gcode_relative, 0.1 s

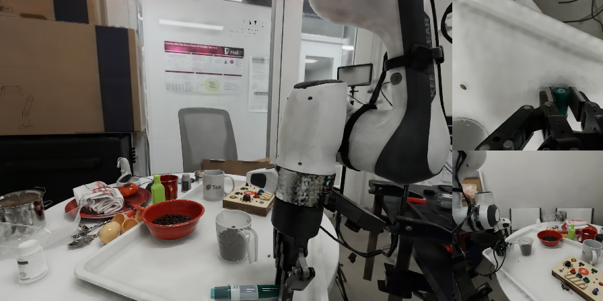R 375 146 25, 8 5 -100, -44 90 1, 19. Camera 335 482 322, 40 -90 -18, -92 -40 1

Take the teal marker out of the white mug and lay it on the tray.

G91 G1 X0.0 Y0.0 Z0.0 A0.0 B0.0 C0.0 S0.0
